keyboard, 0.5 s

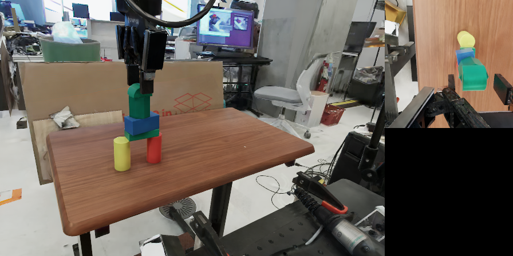R -85 103 424, 0 100 0, -57 0 82, 50. Camera 268, 3 39 92, 100 -8 0

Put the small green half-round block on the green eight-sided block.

> d1 r30 s1 z33
